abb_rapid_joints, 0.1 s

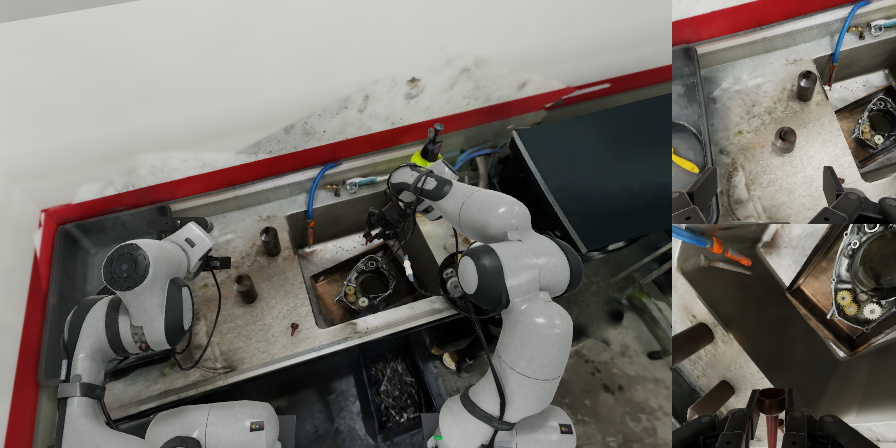R joints -5 29 14 -106 39 123 5, 592 -70 168, -14 61 -78, -43 -75 -50, 24. L joints 4 -64 7 -158 4 124 7, 349 352 453, 50 1 -87, -1 -100 -2, 89. Camera -93 42 1256, 56 0 -83, -2 -100 -1
T_ROB_R: MoveAbsJ [-5.0,29.4,14.4,-105.7,38.9,122.8,5.2], vmax, fine, tool0;
T_ROB_R: g_MoveTo 24.2;
T_ROB_L: MoveAbsJ [3.9,-64.2,7.4,-158.4,4.2,123.6,7.5], vmax, fine, tool0;
T_ROB_L: g_MoveTo 89.2;

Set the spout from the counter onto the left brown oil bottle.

T_ROB_R: MoveAbsJ [-5.1,33.7,16.8,-100.8,43.7,117.4,10.9], vmax, fine, tool0;
T_ROB_R: g_MoveTo 0.0;
